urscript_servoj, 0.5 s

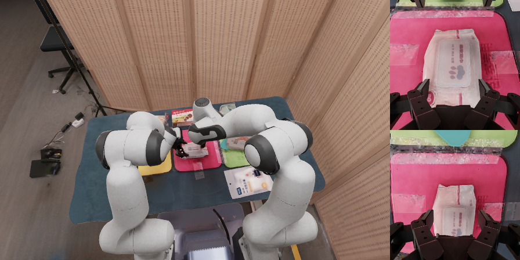R joints 0 21 25 -122 -13 140 73, 518 -13 113, -1 0 -100, -100 -9 1, 68. L joints -2 26 -9 -129 -64 146 89, 511 78 38, 4 -58 -82, -100 -7 0, 71. Camera -138 47 1182, 57 -2 -82, -5 -100 -1
servoj([-0.0064, 0.3688, 0.4364, -2.1288, -0.2317, 2.4373, 1.2826]) # right
rq_move(51) # right
servoj([-0.0334, 0.4566, -0.1518, -2.2508, -1.1254, 2.5484, 1.5581]) # left
rq_move(41) # left

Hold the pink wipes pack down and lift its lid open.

servoj([0.0462, 0.4141, 0.4251, -2.0882, -0.2549, 2.4503, 1.3621]) # right
rq_move(50) # right
servoj([-0.0327, 0.4942, -0.1592, -2.2215, -1.1230, 2.5612, 1.5626]) # left
rq_move(160) # left
